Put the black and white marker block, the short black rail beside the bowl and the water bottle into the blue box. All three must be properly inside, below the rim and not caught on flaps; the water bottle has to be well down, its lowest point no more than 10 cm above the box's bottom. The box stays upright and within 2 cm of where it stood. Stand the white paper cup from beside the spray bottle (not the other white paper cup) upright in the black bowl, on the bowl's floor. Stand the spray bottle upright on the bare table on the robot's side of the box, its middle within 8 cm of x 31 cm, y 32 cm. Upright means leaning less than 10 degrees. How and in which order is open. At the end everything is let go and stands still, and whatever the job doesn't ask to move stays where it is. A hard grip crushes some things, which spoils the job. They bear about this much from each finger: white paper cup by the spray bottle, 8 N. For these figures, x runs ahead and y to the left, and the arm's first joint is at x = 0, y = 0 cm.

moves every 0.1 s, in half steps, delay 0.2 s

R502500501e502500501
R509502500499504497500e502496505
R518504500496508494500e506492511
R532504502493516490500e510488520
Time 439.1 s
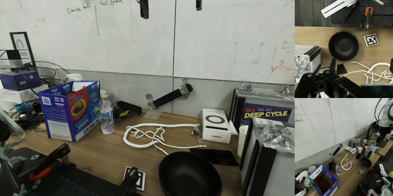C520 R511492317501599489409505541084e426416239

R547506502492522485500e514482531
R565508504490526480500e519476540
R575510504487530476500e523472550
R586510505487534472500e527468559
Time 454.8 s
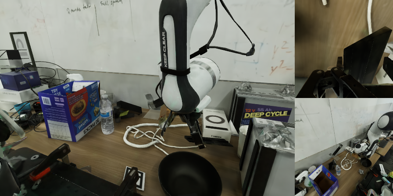C520 R549590370539592503518489598067e499437314

R431436496
R435438498500500504490
R434436500499500506490
R424430506501502507490
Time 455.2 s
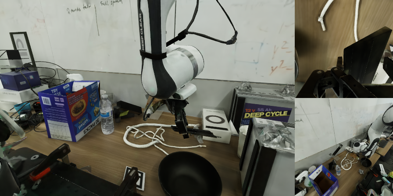C520 R537583374534594504519489597067e493430312

R441434503
R439432502500500504490
R436432501499500506490
R428428504501500507490
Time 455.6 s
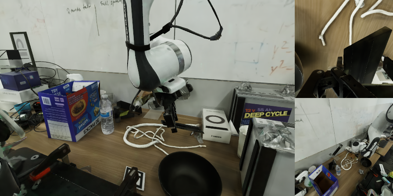C520 R526579378529596506521488597067e488426311

R446436497
R445434494500500504490
R443434495500502504490
R432430499501502507490
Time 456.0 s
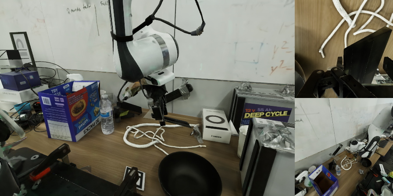C520 R515574382523597507523487597067e484422310

R450438494
R449436491499500502490
R446436492498500504490
R438432495499502506490
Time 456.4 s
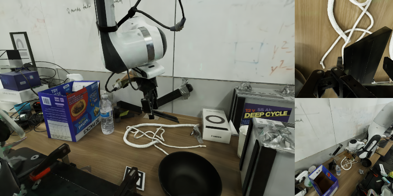C520 R505568386517598509525486596067e479418308

R456442490
R454440490497500501490
R451440491497500501490
R441436494498500504490
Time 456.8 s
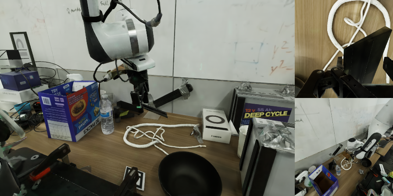C520 R495563390511599511527486595067e474415305

R459446489
R459444489498500499490
R456444490499502502490
R445440494500502504490
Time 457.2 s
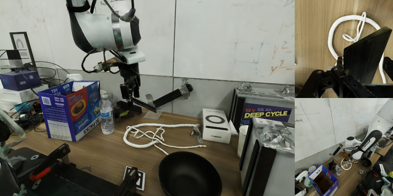C520 R484557393506599512529487595067e468412304

R463448489
R460448490498500499490
R458448491497500501490
R448444498498500504490
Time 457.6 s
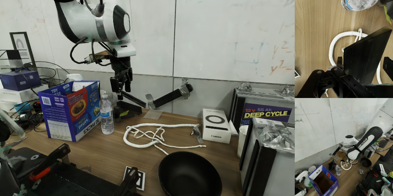C520 R474551396500599514532487594067e462410302

R466452493
R461448497498500499490
R453446502499502502490
R438440509500502504490
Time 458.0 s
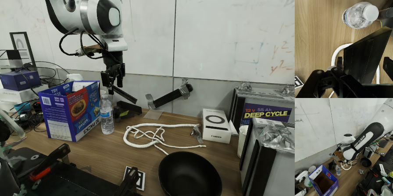C520 R465546398495599515533488593067e455408300

R453448507
R450446508501498503490
R447446510502500505490
R437442512503500508490
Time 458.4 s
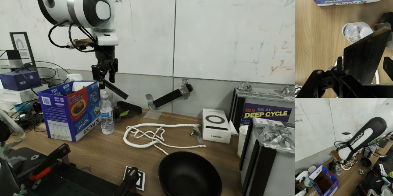C520 R456541401490598516536488593067e449407298

R452450508
R449448509502500505490
R442446510501500507490
R431442514501502512490
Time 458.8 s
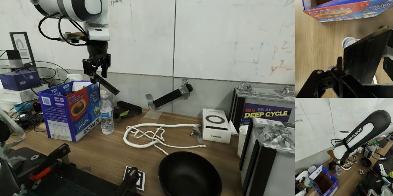C520 R446536404485597518537489592067e445406296

R448450511501500507490
R444450511501500507490
R439450511502502510490
R426446516502504514490
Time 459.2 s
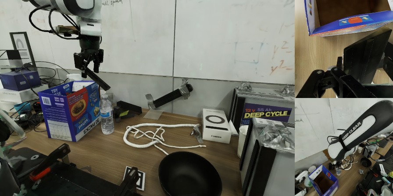C520 R437530408479596519538490592067e443406295

R445454509500504509490
R441454512502504510490
R434454513501506512490
R424450517501506516490
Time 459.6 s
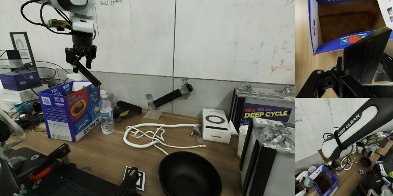C520 R427526411473594521540491591067e442406295

R439458511500506513490
R433460515500506515490
R427464519500506518490
R419464522501506521490
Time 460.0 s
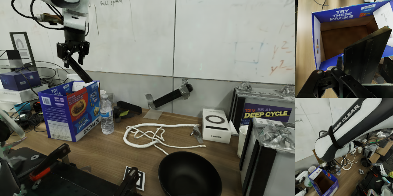C520 R417521414467591523542492591067e441406295

R433470520500506518490
R442480521500506518490
R449488520501506516490
R452492522501506516490
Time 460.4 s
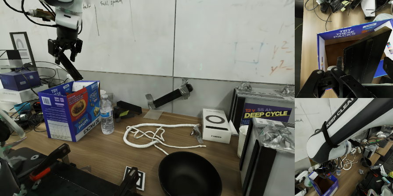C520 R407518416459588524543496590067e442407297

R457492522502506514490
R464492521503506512490
R469490519504506511490
R474488517504506511490
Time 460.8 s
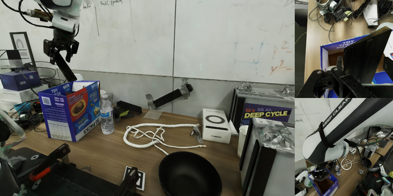C520 R401519418454585524544499590067e445407300

R475488515505506509490
R477488516506506507490
R478488514506504507490
R483488512505502504490
